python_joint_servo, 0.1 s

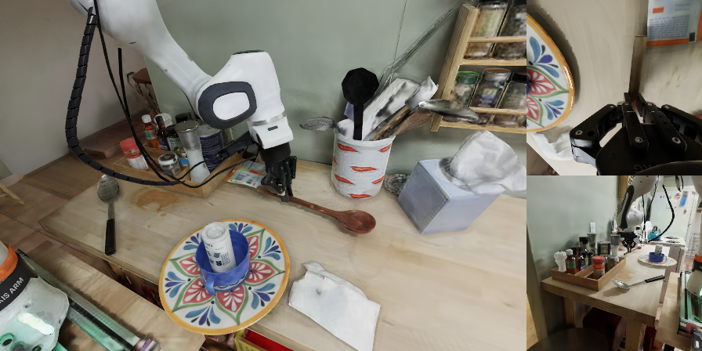R joints 10 29 -39 -126 16 153 54, 482 -323 40, -2 -21 -98, 100 -8 0, 16. Camera 22 -546 469, 69 43 -58, 48 -87 -8
arm.servo_j([0.172, 0.511, -0.686, -2.194, 0.280, 2.675, 0.947])
arm.gripper.move(0.016)

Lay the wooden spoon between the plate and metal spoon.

arm.servo_j([0.177, 0.498, -0.688, -2.211, 0.271, 2.680, 0.964])
arm.gripper.move(0.000)
